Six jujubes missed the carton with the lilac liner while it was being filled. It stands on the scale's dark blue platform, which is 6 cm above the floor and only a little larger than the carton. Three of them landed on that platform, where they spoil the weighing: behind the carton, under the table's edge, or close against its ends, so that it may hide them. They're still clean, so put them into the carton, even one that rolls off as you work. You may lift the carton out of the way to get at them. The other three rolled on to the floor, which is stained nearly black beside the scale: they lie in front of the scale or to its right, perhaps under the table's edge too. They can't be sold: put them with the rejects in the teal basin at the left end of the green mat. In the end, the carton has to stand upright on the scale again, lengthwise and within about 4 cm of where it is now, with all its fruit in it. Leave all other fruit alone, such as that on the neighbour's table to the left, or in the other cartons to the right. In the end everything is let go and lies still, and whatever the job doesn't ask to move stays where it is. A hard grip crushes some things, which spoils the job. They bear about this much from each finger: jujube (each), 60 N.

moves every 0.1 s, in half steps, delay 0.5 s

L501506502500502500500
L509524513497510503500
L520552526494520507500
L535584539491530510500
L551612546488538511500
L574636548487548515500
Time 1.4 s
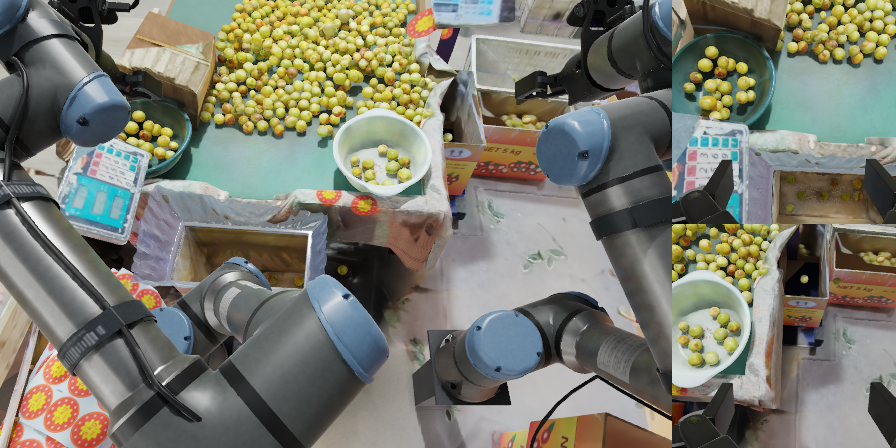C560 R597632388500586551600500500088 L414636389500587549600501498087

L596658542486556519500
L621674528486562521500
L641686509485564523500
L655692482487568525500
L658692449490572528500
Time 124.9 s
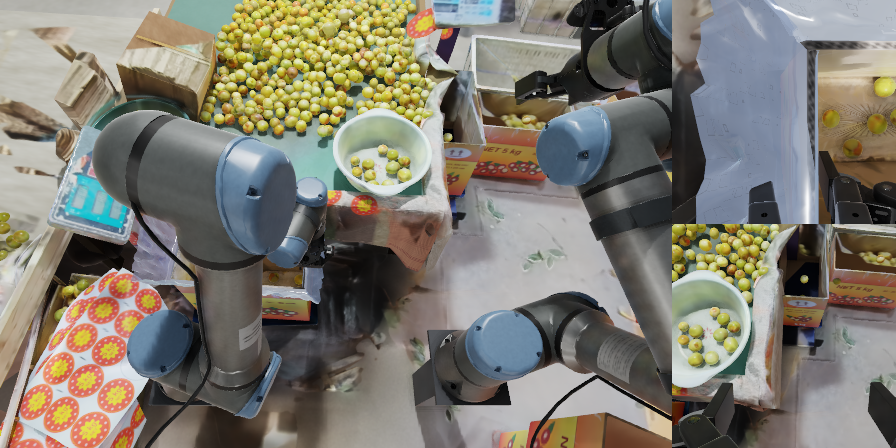C560 R597632388500586551600500500088 L488759363495599488400495506030

hold
L500488500500500500540
L500476500500500500540
L499466502500500500540
L501466502501500498540
L501472502501500498530
L501472502500500500518
L499470502500500500506
L499464504
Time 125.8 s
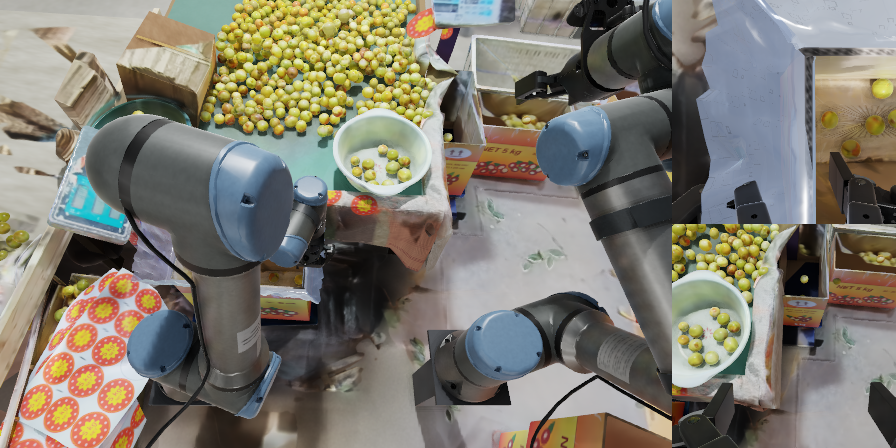C560 R597632388500586551600500500088 L488757362495599488400495506051

L499464502
L499472502
L501484502
L501494502
hold
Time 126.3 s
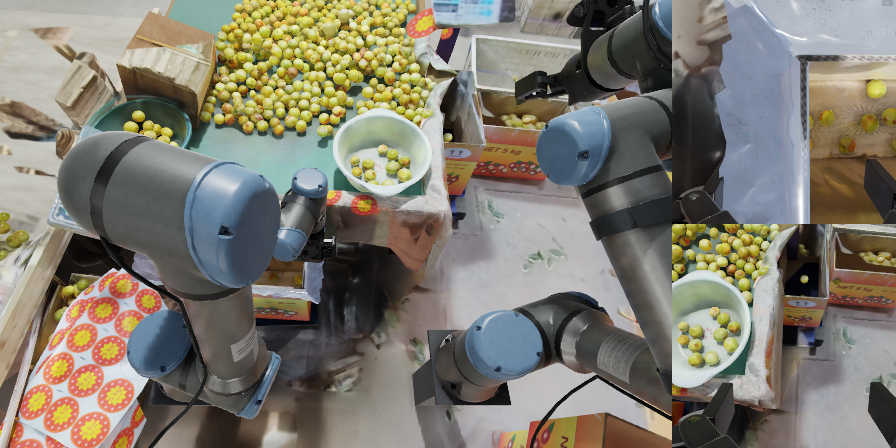C560 R597632388500586551600500500088 L488750362495599488400496506087

hold
hold
L499486504
L497450512
L493404517
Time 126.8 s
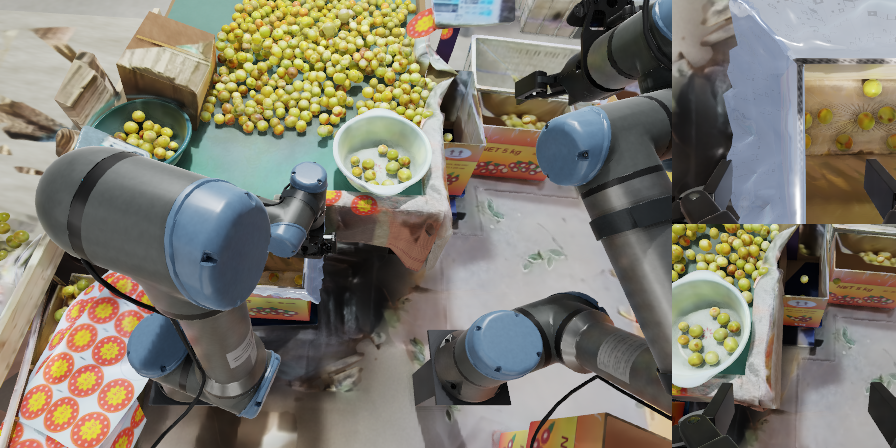C560 R597632388500586551600500500088 L488746362495599488400496506087

L488368513
L483356501
L479370492
L484408489
L491458495
L496490499
hold
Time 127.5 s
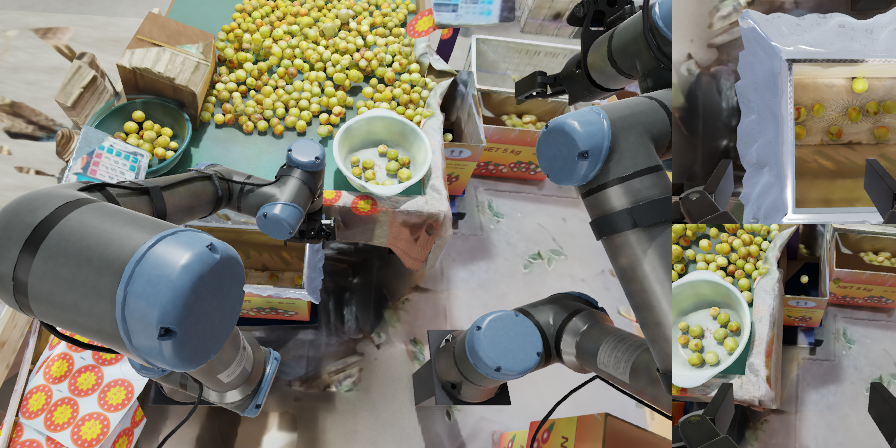C560 R597632388500586551600500500088 L487728364495599488400496506087

hold
hold
hold
hold
hold
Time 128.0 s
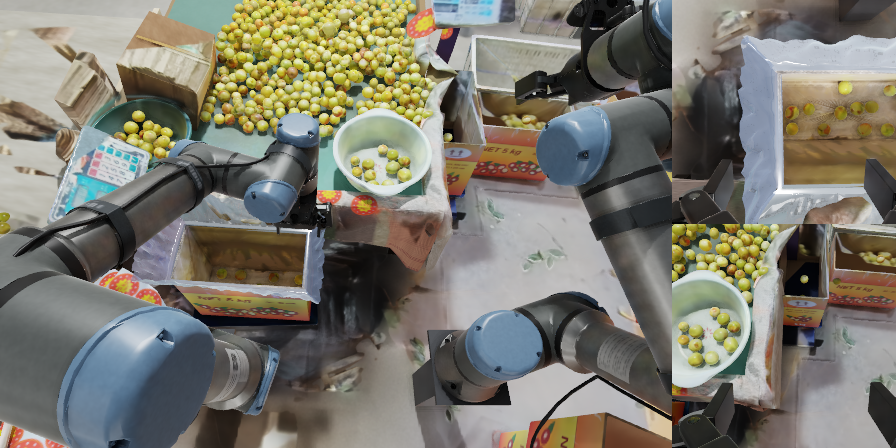C560 R597632388500586551600500500088 L485713363496599488400496506087

hold
hold
hold
hold
hold
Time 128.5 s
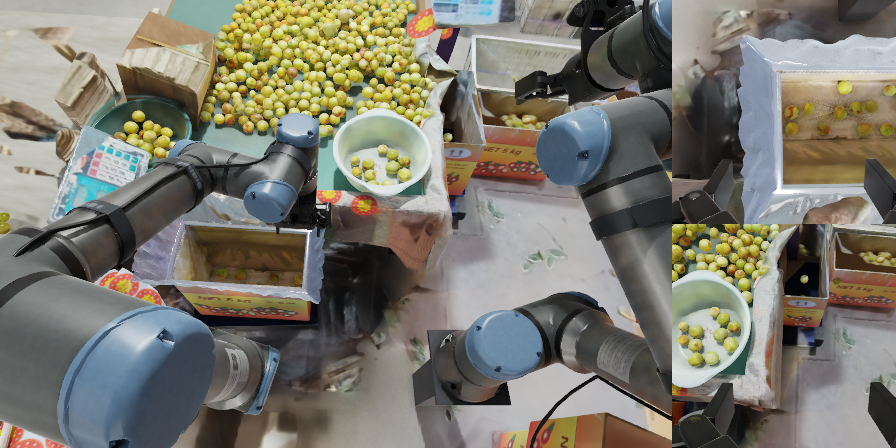C560 R597632388500586551600500500088 L484713363495599488400496506087

hold
hold
hold
hold
hold
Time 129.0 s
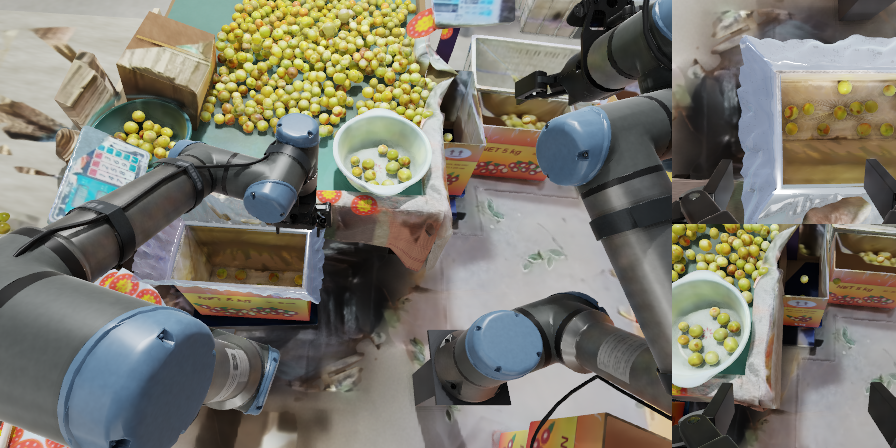C560 R597632388500586551600500500088 L484714363495599488400496506087

done
